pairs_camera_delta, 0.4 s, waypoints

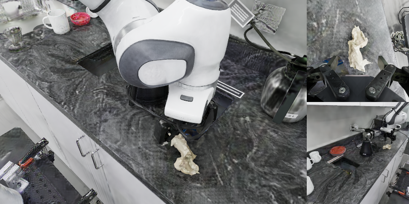R 74 93 570, 1 69 72, -90 32 -30, 88. Camera 557, 0 -70 -72

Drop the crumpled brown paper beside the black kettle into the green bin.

position x=+0 y=+44 z=+45 rotation rx=-0.9 ry=-0.2 rz=+0.8 grip=-1
